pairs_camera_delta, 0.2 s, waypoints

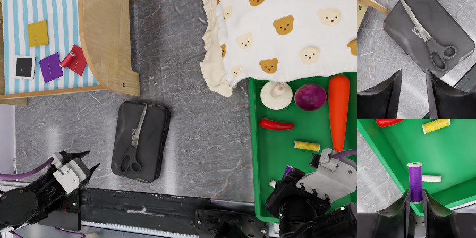R 228 142 483, 37 -43 83, 89 42 -18, 19. L -219 102 568, 61 -49 63, 61 79 2, 35. Camera 675, -29 0 -96

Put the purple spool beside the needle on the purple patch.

R: position x=-44 y=-8 z=-2 rotation rx=-2.5 ry=-5.7 rz=-8.2 grip=-13 | L: position x=+7 y=-3 z=-6 rotation rx=+7.6 ry=+0.5 rz=+8.3 grip=+1
